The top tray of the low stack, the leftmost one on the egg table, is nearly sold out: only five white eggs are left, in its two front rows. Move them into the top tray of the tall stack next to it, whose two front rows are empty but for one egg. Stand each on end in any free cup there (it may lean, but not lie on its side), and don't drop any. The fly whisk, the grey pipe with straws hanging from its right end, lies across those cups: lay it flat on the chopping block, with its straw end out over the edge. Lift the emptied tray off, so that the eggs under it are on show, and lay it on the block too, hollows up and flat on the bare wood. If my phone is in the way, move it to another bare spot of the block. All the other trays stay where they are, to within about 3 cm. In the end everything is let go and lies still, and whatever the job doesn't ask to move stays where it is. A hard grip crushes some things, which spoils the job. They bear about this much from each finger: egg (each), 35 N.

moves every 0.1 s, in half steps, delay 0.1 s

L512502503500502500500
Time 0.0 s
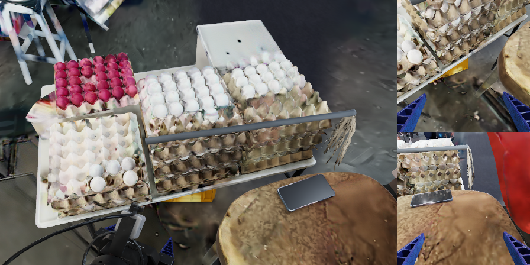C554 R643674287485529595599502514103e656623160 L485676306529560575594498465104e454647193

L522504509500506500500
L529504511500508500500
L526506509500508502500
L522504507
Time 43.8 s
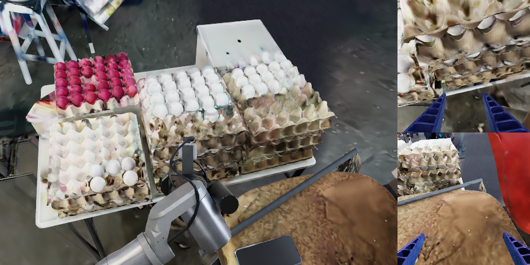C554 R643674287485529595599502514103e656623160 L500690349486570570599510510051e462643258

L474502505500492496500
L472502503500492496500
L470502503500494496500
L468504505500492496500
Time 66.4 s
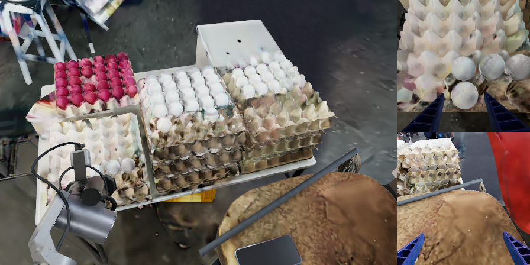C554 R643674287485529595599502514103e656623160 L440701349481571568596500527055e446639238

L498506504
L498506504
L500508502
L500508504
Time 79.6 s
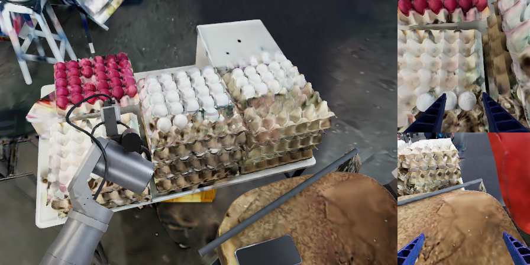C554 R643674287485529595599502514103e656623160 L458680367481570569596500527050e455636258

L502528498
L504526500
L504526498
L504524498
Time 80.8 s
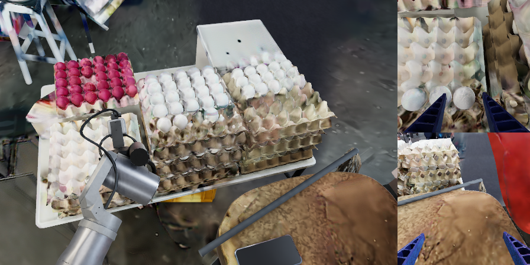C554 R643674287485529595599502514103e656623160 L460691366481570569596500527050e458640256

L502512500
L502514500
L502512500
L502510498
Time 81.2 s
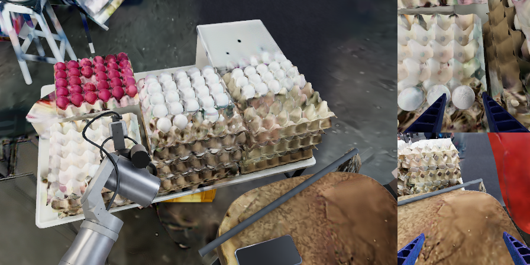C554 R643674287485529595599502514103e656623160 L460694366481570568596500527050e459641256

L504510498
L504512498
L502512500
L502512500
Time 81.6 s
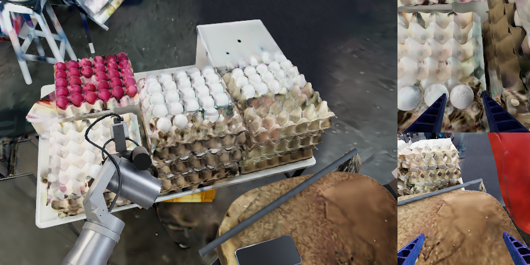C554 R643674287485529595599502514103e656623160 L461695366481570569596500527050e459642256

L502508498
hold
hold
hold
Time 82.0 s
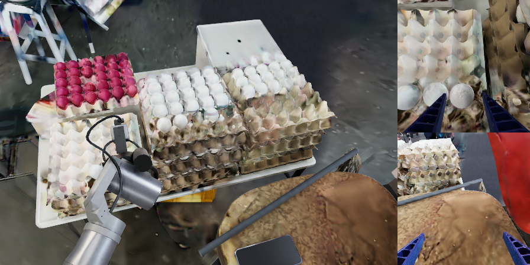C554 R643674287485529595599502514103e656623160 L461697366481570568596500527050e460642256

hold
L500510502
L498518502
L496520502
L496518502
L498516502
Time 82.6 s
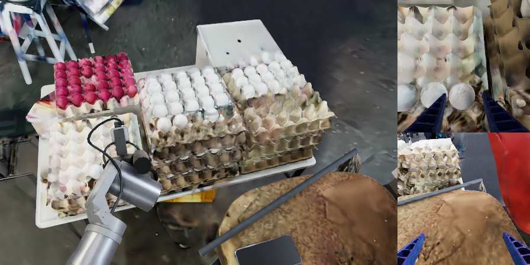C554 R643674287485529595599502514103e656623160 L461700366481570568596500527050e461643256

L498512502
L498510502
L500510502
L500510502
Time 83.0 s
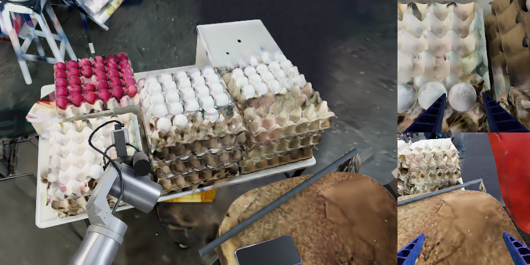C554 R643674287485529595599502514103e656623160 L460702367481570568596500527050e461644256

L500510504
L498508504
L500510502
L500508502
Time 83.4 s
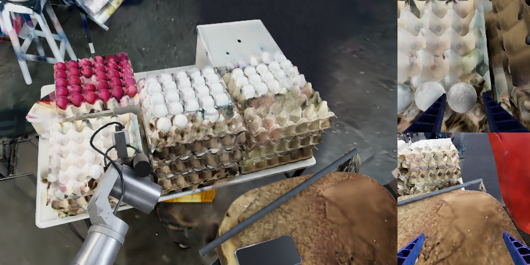C554 R643674287485529595599502514103e656623160 L460705367481570568596500527050e462644257

L500510502
L498508502
L498508502
L498506502
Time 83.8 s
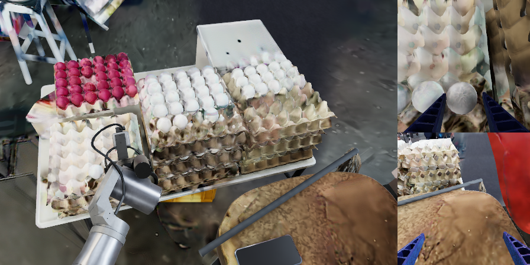C554 R643674287485529595599502514103e656623160 L460706367481570569596500527050e463645257

L494504498498502500494
L490504496498502500494
L490502498500500500488
L494502498500498500488
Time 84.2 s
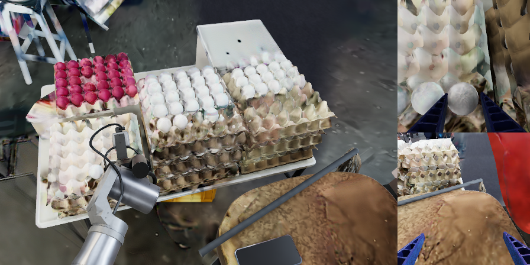C554 R643674287485529595599502514103e656623160 L460707368482570569597500526043e463644257

L496500498500498500488
L498500498500500500488
L498500500500500500494
L498500500498500500494
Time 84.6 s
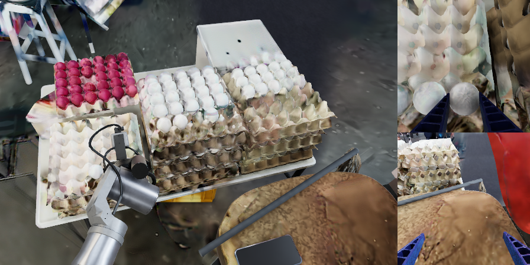C554 R643674287485529595599502514103e656623160 L459707367481570569596500526040e463644257

L498500500498500500494
L498500500500500500504
L500466494
L501432488
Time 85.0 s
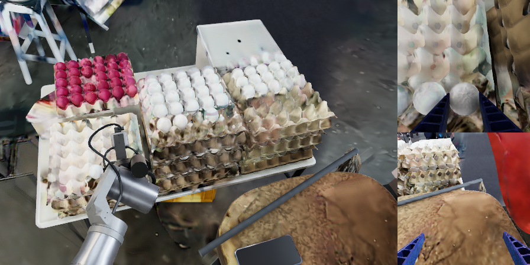C554 R643674287485529595599502514103e656623160 L459706367482571568596500526040e462644257

L512402489
L524390489
L534384494
L540386498502500500500
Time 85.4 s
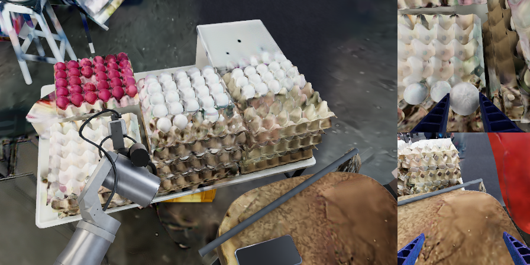C554 R643674287485529595599502514103e656623160 L461687364481571567596500527040e457639256

L546386500
L544384500
L552404506504500500500e524480539
L563424511e536484544
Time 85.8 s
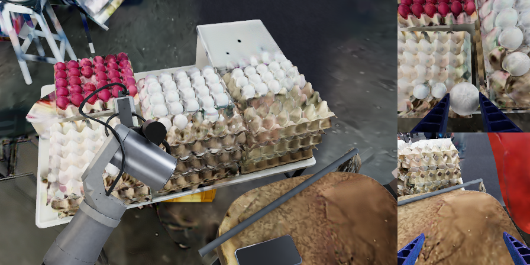C554 R643674287485529595599502514103e656623160 L469665363480571567596501528040e457633262

L557462511
L537482512
L530498509
L531496511
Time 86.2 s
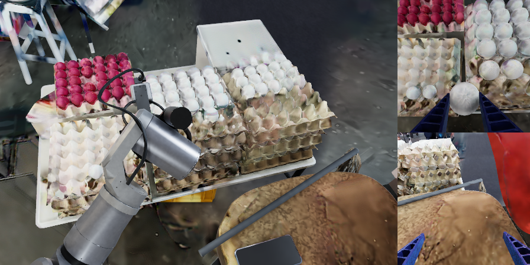C554 R643674287485529595599502514103e656623160 L479658365480570568596500528040e462631267

L526496509
L524502509
L527508511
L529512511
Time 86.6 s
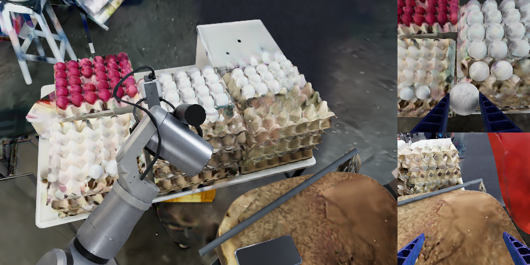C554 R643674287485529595599502514103e656623160 L484659366480570568596500528040e466631270

L529510511
L525506511
L516512509
L510518508
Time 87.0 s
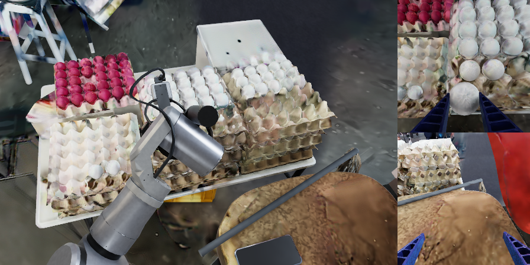C554 R643674287485529595599502514103e656623160 L488661368480570568596500528040e469632272

L508522506e502498502
L506522506e502498502
L504516506
L506514506
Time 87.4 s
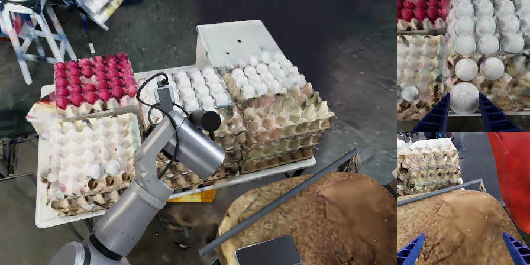C554 R643674287485529595599502514103e656623160 L490665370480570568596500528040e470632272

L506512504
L502512504
L502512504
L502514502
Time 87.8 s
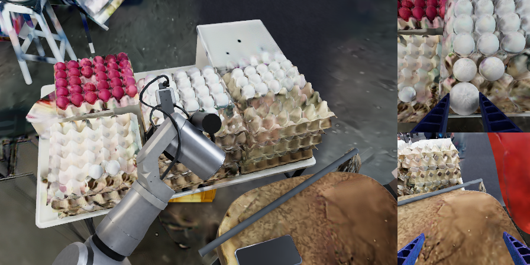C554 R643674287485529595599502514103e656623160 L490668370480570568596500528040e471633271

L502512502
L502510502
L502508502
L502510502
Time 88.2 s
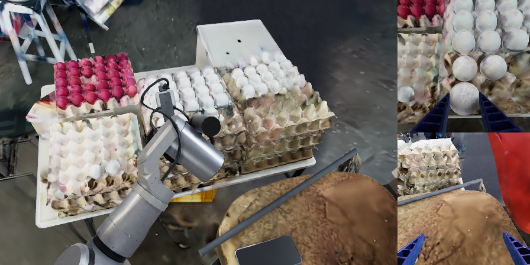C554 R643674287485529595599502514103e656623160 L490670371480570568596500528040e471634271

L502510502
L502510502
L502510502
L502510502
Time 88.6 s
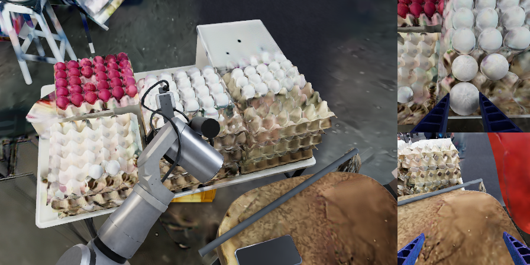C554 R643674287485529595599502514103e656623160 L490672371480570568596500528040e471635271

L502510502
L502510502
L502508500
L502506500
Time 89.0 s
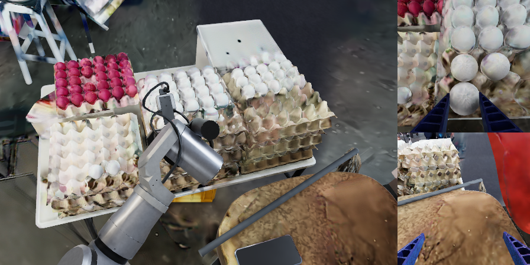C554 R643674287485529595599502514103e656623160 L490673371480570568596500528040e471635271

L500504500
hold
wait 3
L502502498498500500514
L502502498498500500511
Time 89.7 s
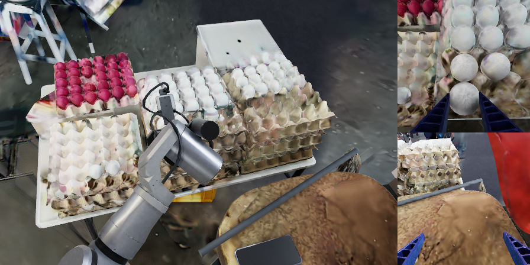C554 R643674287485529595599502514103e656623160 L490674371480570568596500528042e471635271

L502474496500500500507
L504446492
L484428491
L465428486
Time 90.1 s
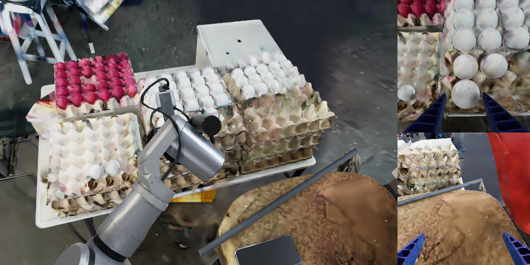C554 R643674287485529595599502514103e656623160 L489668370480571567596500528051e470633271

L459454488
L470484493
L474498493
L472494495
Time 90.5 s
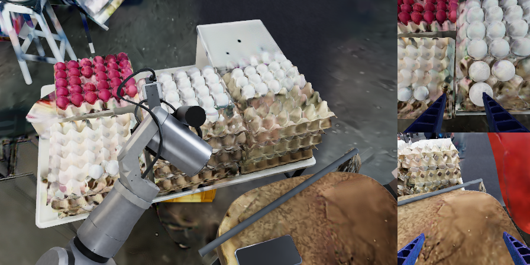C554 R643674287485529595599502514103e656623160 L483661367480571568596500528051e465630270

L476494495
L476496495
L474496497
L470496495
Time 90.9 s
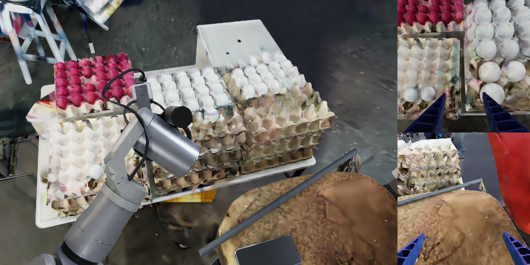C554 R643674287485529595599502514103e656623160 L477661366480571568596500528051e461630267

L472496495
L476496497
L476498495
L474500495
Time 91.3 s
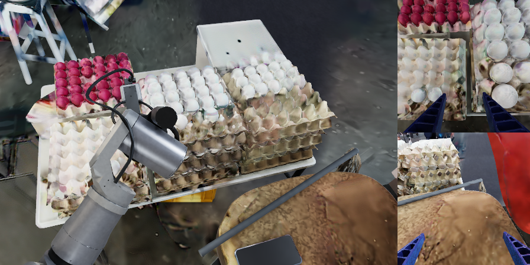C554 R643674287485529595599502514103e656623160 L472661365480571568596500528051e458630265

L472502495
L472500495500502500500
L476500495
L476504497
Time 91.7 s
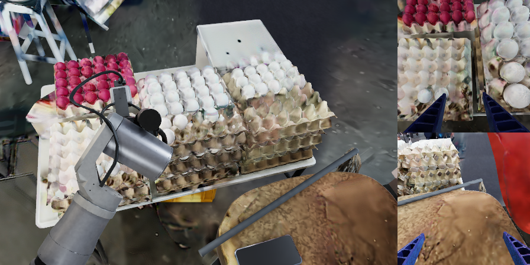C554 R643674287485529595599502514103e656623160 L466661364481571568596500527051e455630262

L476510497
L472510495
L472510495
L476508497
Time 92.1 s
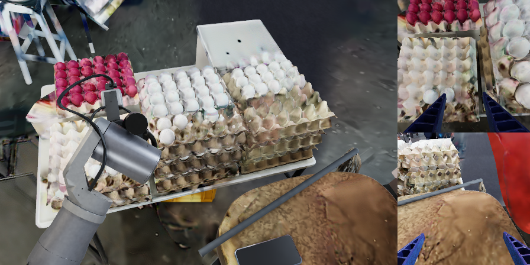C554 R643674287485529595599502514103e656623160 L462664363481571568596500527051e453630260

L480512497
L480516499
L480520497
L480520497
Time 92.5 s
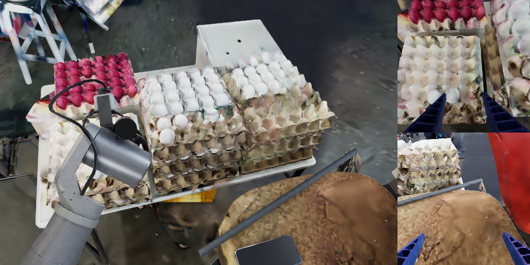C554 R643674287485529595599502514103e656623160 L458667363481571568596500527051e451631257

L482516499
L486518499
L488522501
L488528501
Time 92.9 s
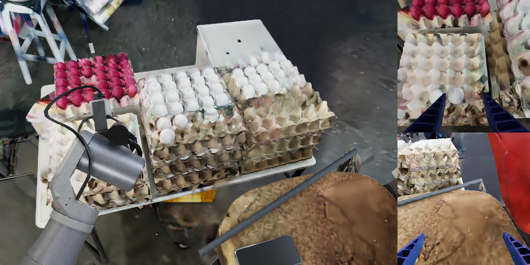C554 R643674287485529595599502514103e656623160 L454671363481571568596500527051e451632255

L490528498
L492524498
L494524500
L494526500
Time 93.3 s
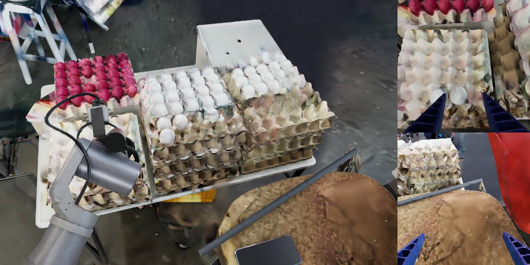C554 R643674287485529595599502514103e656623160 L453676363481571568596500527051e451634254

L496530500
L496528500
L496524500
L496524500
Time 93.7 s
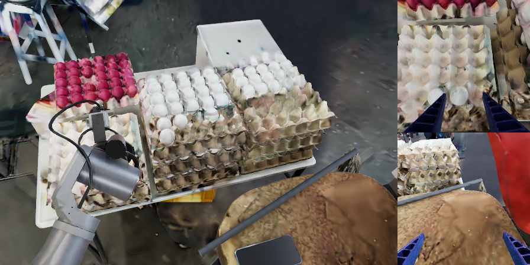C554 R643674287485529595599502514103e656623160 L452682363481571568596500527051e452636253

L496524500
L496522500
L496520500
L498518500
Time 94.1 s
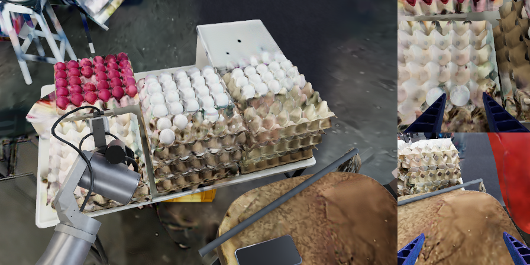C554 R643674287485529595599502514103e656623160 L451687363481571568596500527051e452637253

L498518500
L498514500
L498512500
L498512500
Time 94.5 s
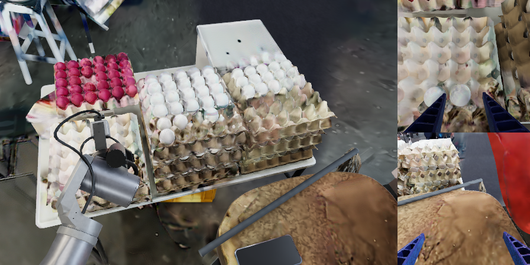C554 R643674287485529595599502514103e656623160 L451690363481571568596500527051e453639252

L498510502
L498510500
L498508502e508512498
L498508502e508512498
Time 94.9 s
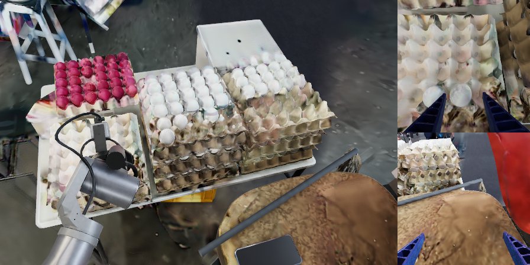C554 R643674287485529595599502514103e656623160 L450692363481571568596500527051e454639252

L498508500
L496508500
L498510500
L498510500
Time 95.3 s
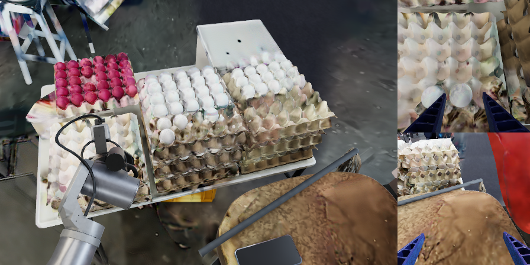C554 R643674287485529595599502514103e656623160 L450694363481571568596500527051e455641252

L500508500
L498508500
L498508502
L498506500
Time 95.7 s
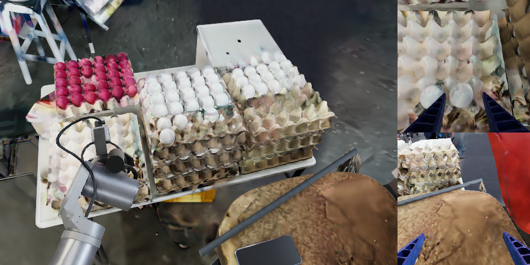C554 R643674287485529595599502514103e656623160 L450696363481571568596500527051e455641252

hold
hold
hold
L500508502
L500516504
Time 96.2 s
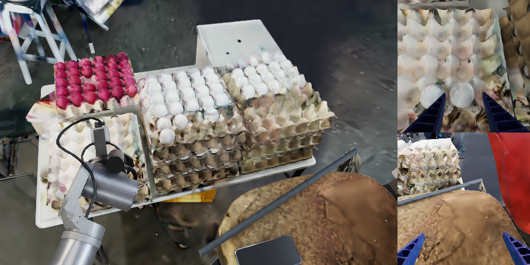C554 R643674287485529595599502514103e656623160 L450697363481571568596500527051e456642252

L498520502
L498516504
L498514504
L500512504
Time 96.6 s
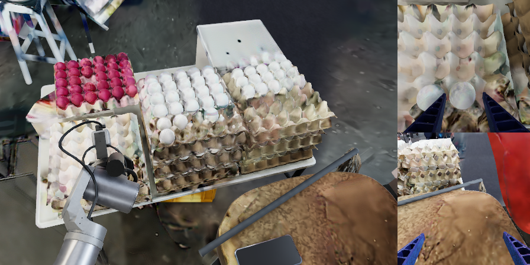C554 R643674287485529595599502514103e656623160 L449701364481571568596500527051e457643252

L500510504
L500510504
L500510504
L500508502
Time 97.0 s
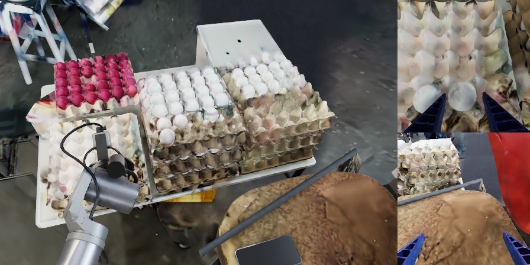C554 R643674287485529595599502514103e656623160 L449703364481571568596500527051e458643253

L500508502
L500508504
L500508504
L500506504
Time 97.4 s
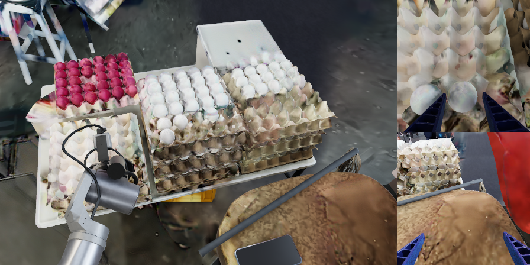C554 R643674287485529595599502514103e656623160 L449705364481571568596500527051e459644253

L500508502
L502508502
L500506502
L496502502502502500494
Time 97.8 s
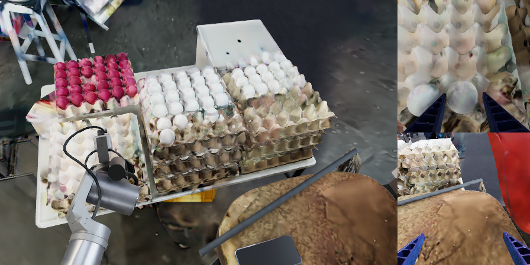C554 R643674287485529595599502514103e656623160 L449707365481571568596500527051e459644254

L494500500500502500494
L492500498500500500488
L496498500500498500488
L498498500500498500488
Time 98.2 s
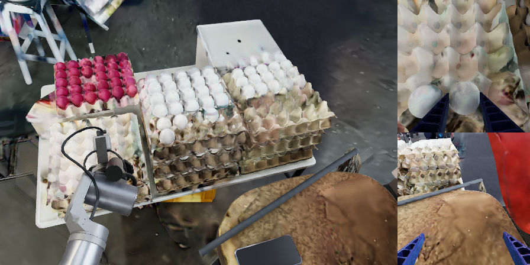C554 R643674287485529595599502514103e656623160 L448707365481571568597500526041e459644254

L498498500500500500488
L500498500500500500494
L498498502500500500494
L500464496500500500494
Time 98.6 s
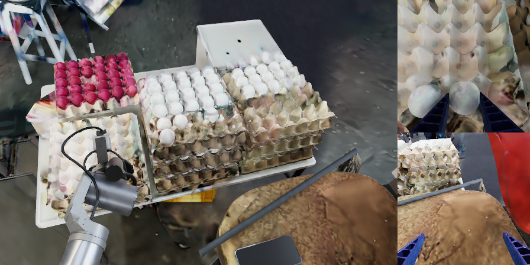C554 R643674287485529595599502514103e656623160 L448707365481571568596500526041e459644253

L504430490500500500504
L518404491
L534396490
L550396498
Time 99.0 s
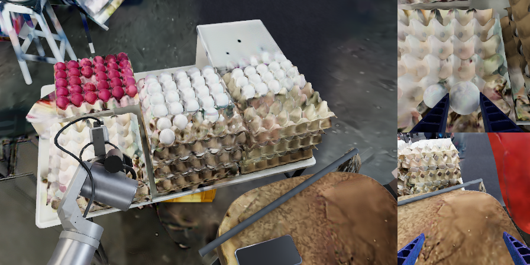C554 R643674287485529595599502514103e656623160 L450693362481571567596501527041e455640252

L562400503502500500500
L570402505
L568400507
L570412509
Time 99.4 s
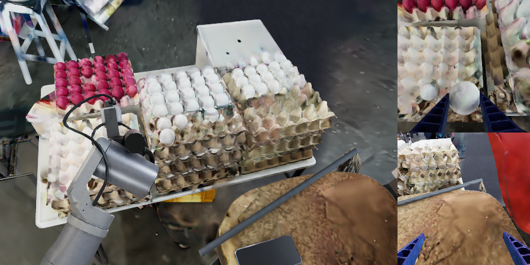C554 R643674287485529595599502514103e656623160 L462673362480571567596501528041e455636257

L577422510502500500500
L558454509e534494534
L541478510
L528492507
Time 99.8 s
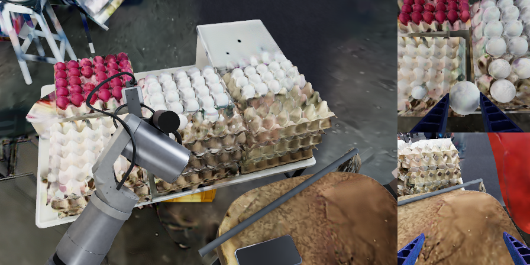C554 R643674287485529595599502514103e656623160 L474660363480571568596500528041e460632265

L528490507
L524490505
L524494507
L526498509
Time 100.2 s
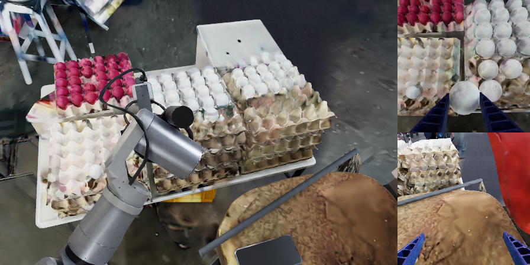C554 R643674287485529595599502514103e656623160 L479658365480571568596500528041e464632268

L530500509
L530498509
L526498507e509490512
L526498507e509488512
